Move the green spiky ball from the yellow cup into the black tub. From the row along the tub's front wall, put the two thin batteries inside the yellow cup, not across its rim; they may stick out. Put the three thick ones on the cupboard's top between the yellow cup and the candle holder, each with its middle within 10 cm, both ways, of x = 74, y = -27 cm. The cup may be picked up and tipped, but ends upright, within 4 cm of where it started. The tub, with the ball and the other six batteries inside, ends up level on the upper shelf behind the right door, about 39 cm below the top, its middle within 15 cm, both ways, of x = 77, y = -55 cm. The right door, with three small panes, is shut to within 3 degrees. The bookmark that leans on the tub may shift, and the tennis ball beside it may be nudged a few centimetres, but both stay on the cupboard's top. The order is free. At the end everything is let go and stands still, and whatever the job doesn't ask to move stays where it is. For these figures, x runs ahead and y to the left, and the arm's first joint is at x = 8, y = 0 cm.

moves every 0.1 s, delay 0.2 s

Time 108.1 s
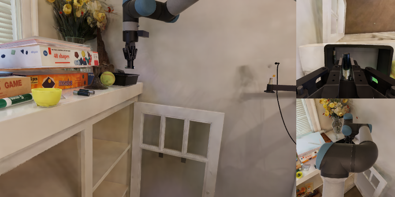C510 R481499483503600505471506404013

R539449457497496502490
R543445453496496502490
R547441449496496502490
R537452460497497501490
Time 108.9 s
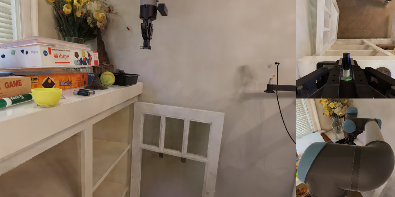C510 R497480465500600500476500403013

R502492498
R501493499
R500495500
R500498500
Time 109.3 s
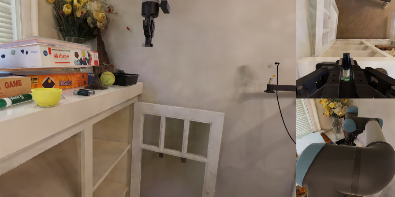C510 R498478464500600500476500403013

hold
hold
hold
hold
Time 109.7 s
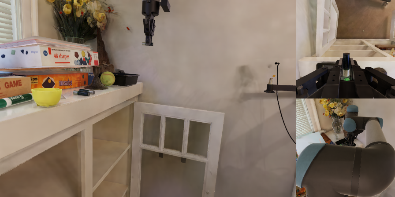C510 R498478464500600500476500403013

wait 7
R488510490
R458533461
R421564418
R426559423
R408581384
R431563407
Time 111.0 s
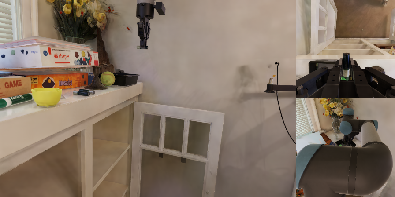C510 R485489451500600500476500403013

R425577378
R445558404
R447564389
R463546417
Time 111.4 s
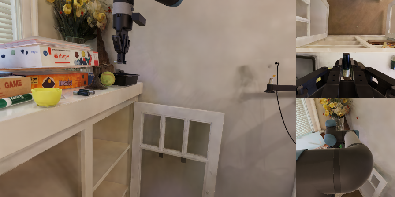C510 R469504429500600500476500403013

R471541424
R481527448
R489517467
R494509481
